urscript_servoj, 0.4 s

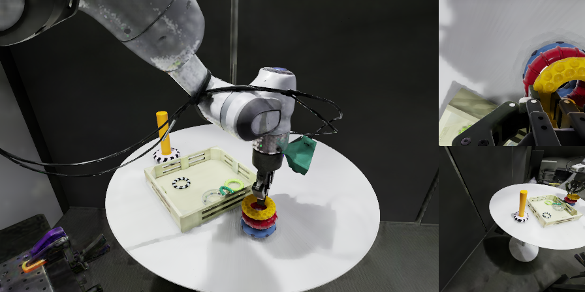R joints -34 40 20 -100 -16 137 -116, 639 -183 75, 1 1 -100, -94 -34 -1, 16. Camera 187 -489 531, 60 64 -48, 72 -69 0
servoj([-0.5914, 0.6958, 0.3442, -1.7425, -0.2776, 2.3936, -2.0176])
rq_move(209)

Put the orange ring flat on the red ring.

servoj([-0.5892, 0.7093, 0.3427, -1.7302, -0.2792, 2.4011, -2.0289])
rq_move(255)
